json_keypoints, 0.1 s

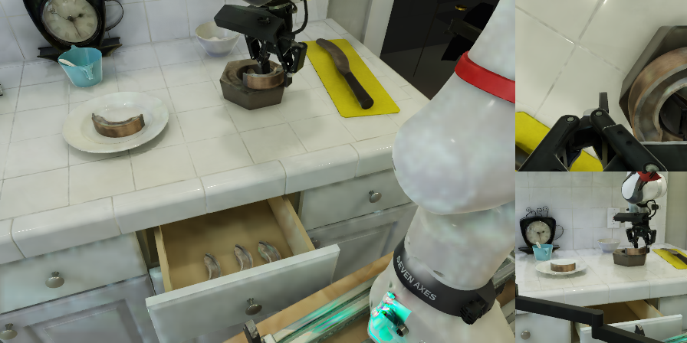R 497 -54 280, -2 -11 -99, 93 36 -5, 55. Camera -130 374 714, 62 -38 -69, -51 -86 1
{"arm": {"points": [498.7, -40.7, 399.1, 462.1, -67.2, 281.8, 531.7, -40.3, 277.8]}}

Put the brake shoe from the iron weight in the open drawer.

{"arm": {"points": [506.3, -42.7, 401.5, 490.0, -61.0, 282.7, 522.6, -47.8, 281.4]}}
